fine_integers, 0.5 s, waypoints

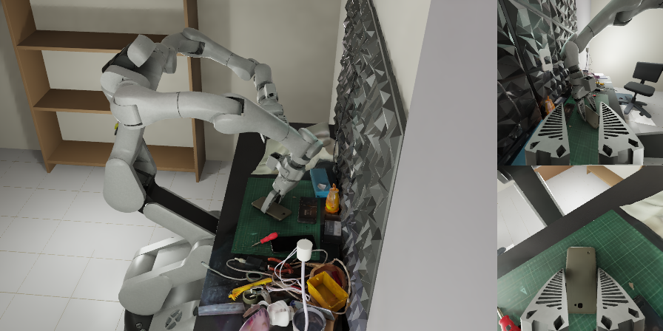R 446 -24 23, -35 15 -93, 56 83 -8, 75. L 449 137 218, 24 -91 -35, -97 -26 0, 85. Camera 525 -1549 1244, -9 82 -56, 99 11 0
44599,-2420,2271,-8269,-26302,-522,7458,44946,13746,21829,16906,-12930,11745,8463

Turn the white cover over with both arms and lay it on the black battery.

44658,-2359,2189,-8327,-26719,-1087,6330,44958,13748,21827,16907,-12929,11745,8591
